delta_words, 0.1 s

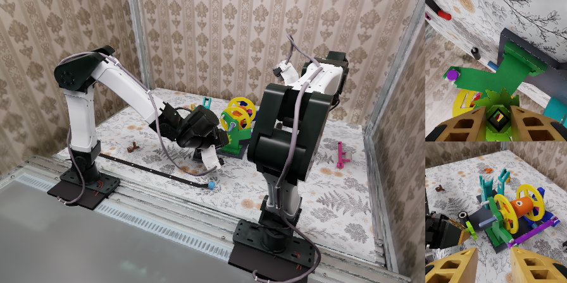R 163 324 658, -57 45 69, 76 -1 64, 27. L 31 487 689, 60 51 62, -77 59 25, 19. Camera 598, 0 58 82, 100 0 0

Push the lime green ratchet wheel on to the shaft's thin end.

R right 0 tipaway 0 open 1 L right 13 up 19 near 1 tipnear 1 cw 2 tipright 4 close 19
